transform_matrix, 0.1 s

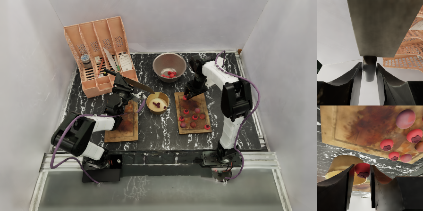R 329 -157 102, -3 7 -100, -93 -38 0, 26. L 379 209 229, 99 -16 4, 9 31 -95, 22. Camera -203 23 971, 48 -1 -88, -4 -100 -1
right matrix: 0.375 -0.927 -0.028 0.329 -0.924 -0.376 0.066 -0.157 -0.072 0.001 -0.997 0.102; gripper: 0.026
left matrix: -0.136 0.089 0.987 0.379 -0.938 0.308 -0.157 0.209 -0.318 -0.947 0.042 0.229; gripper: 0.022

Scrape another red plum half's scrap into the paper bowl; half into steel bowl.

right matrix: 0.292 -0.955 -0.045 0.339 -0.949 -0.295 0.112 -0.108 -0.120 0.010 -0.993 0.111; gripper: 0.024
left matrix: -0.136 0.091 0.986 0.379 -0.939 0.307 -0.158 0.209 -0.317 -0.947 0.044 0.229; gripper: 0.000
